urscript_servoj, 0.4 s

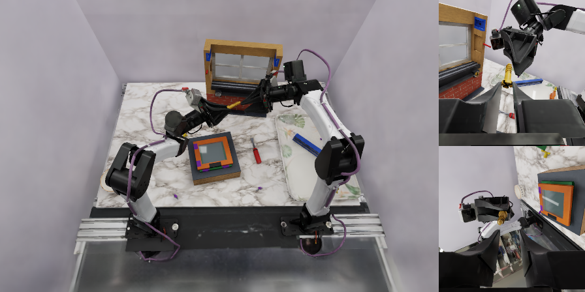R joints 11 107 103 -46 -58 50, 379 -66 291, 16 90 -40, -17 -37 -91, 32. L joints -24 98 51 71 39 -31, 372 8 283, 40 -87 29, -91 -33 27, 18. Camera -167 47 949, 50 -1 -87, -2 -100 0
servoj([0.1973, 1.8674, 1.7980, -0.8003, -1.0201, 0.8805]) # right
rq_move(158) # right
servoj([-0.4185, 1.7144, 0.8891, 1.2305, 0.6800, -0.5453]) # left
rq_move(199) # left

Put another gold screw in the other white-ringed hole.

servoj([0.1846, 1.8243, 1.8093, -0.8253, -1.0380, 0.8743]) # right
servoj([-0.4185, 1.7144, 0.8891, 1.2321, 0.6800, -0.5469]) # left
rq_move(255) # left
